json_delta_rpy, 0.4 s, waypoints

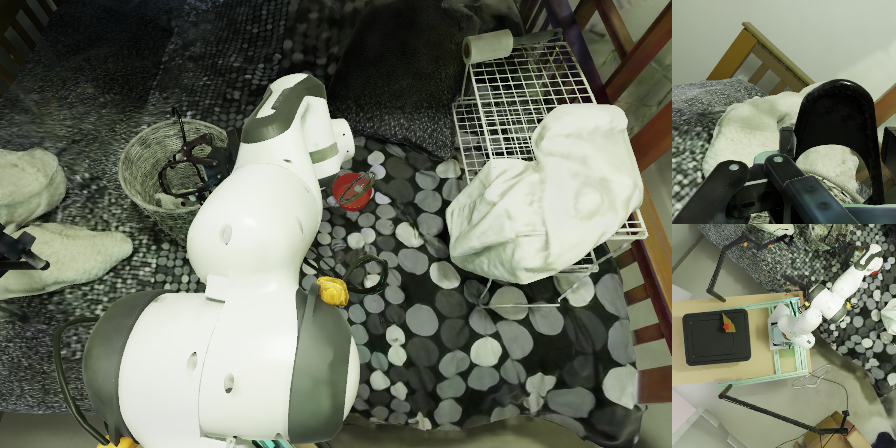R 250 534 405, -82 55 -14, 36 69 62, 56. Camera 183 31 1011, 32 32 -89, 71 -71 0

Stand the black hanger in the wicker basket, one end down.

{"arm": {"position": {"x": -3.1, "y": 3.0, "z": -18.5}, "rotation": {"roll": 0.5, "pitch": -0.7, "yaw": -0.9}, "grip": 0.19}}
